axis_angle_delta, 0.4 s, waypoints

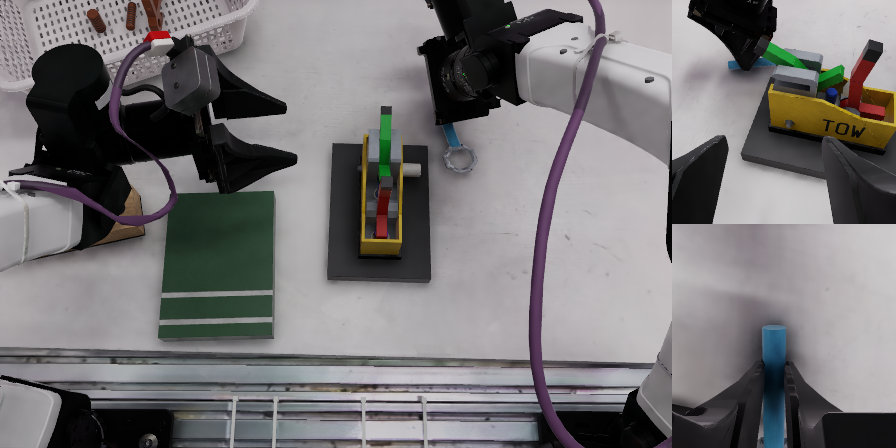R 413 -121 21, 47 10 -88, 22 -98 0, 12. L 308 82 152, 22 -97 -7, -98 -22 0, 60. Camera -3 17 690, 36 1 -93, 1 -100 -1

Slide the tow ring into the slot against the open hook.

right position: 4.1 6.4 7.2; rotation: 0.09 -0.43 -0.90 11.5; gripper: 0.0
left position: 0.0 0.0 0.0; rotation: 0.14 0.96 -0.24 0.2; gripper: 6.0
